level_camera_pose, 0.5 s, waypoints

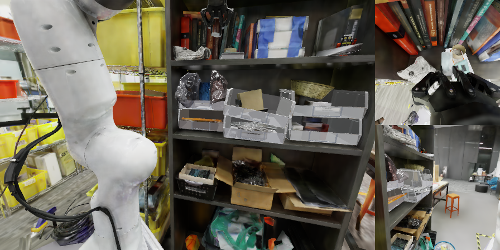R 130 -213 825, 12 76 64, 96 9 -28, 36. Camera 289, 0 27 96, 100 -1 0
R532447456512576564596509472036

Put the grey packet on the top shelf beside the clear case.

R531448464508577564596512474001
